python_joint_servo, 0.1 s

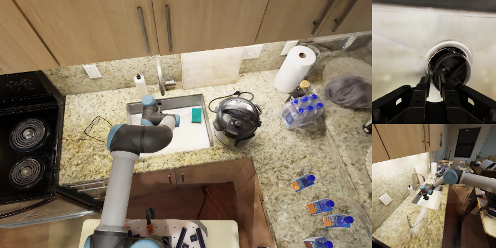R joints -184 -2 53 -142 -100 -13, 788 31 54, 2 -18 -98, 15 -97 18, 16. Camera 39 -131 1501, 45 0 -89, -1 -100 0
arm.servo_j([-3.216, -0.037, 0.917, -2.484, -1.747, -0.228])
arm.gripper.move(0.016)

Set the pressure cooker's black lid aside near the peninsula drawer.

arm.servo_j([-3.217, -0.043, 0.922, -2.486, -1.747, -0.228])
